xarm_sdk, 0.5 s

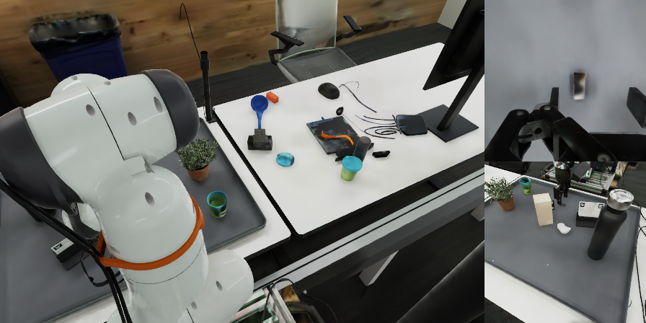R 397 68 48, 1 -1 -100, 100 -1 1, 71. Camera -203 -9 892, 61 -30 -73, -44 -90 0
arm.set_servo_cartesian([397.3, 68.0, 48.4, 179.6, 0.3, 89.5])
arm.set_gripper_position(686)

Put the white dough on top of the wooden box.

arm.set_servo_cartesian([489.7, 132.8, 142.5, 180.0, -0.1, 82.0])
arm.set_gripper_position(678)
